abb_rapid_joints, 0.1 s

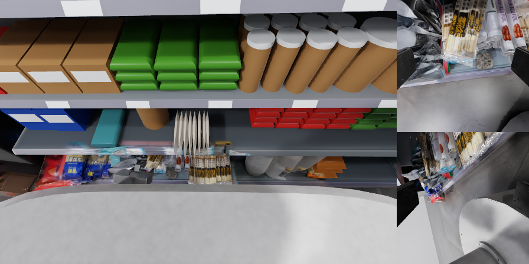R joints 103 -81 -61 8 85 63 -81, 253 -216 260, 43 76 -49, -24 -43 -87, 94. L joints -72 -93 109 -78 31 27 -32, 422 336 323, 61 -7 -79, -12 -99 -1, 94. Torso joints 235. Base. Camera 62 -1 1329, 52 3 -86, 2 -100 -3
T_ROB_R: MoveAbsJ [103.2,-80.6,-61.2,7.7,85.3,62.7,-80.7], vmax, fine, tool0;
T_ROB_R: g_MoveTo 93.8;
T_ROB_L: MoveAbsJ [-72.0,-92.9,109.5,-78.1,31.3,27.1,-31.6], vmax, fine, tool0;
T_ROB_L: g_MoveTo 93.9;
Set_torso [235.3];
Set_base [0.0,0.0,0.0];

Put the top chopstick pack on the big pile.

T_ROB_R: MoveAbsJ [105.4,-78.9,-62.2,13.6,87.9,66.3,-84.0], vmax, fine, tool0;
T_ROB_L: MoveAbsJ [-72.5,-90.3,112.2,-80.3,27.7,29.5,-30.4], vmax, fine, tool0;
Set_torso [215.3];
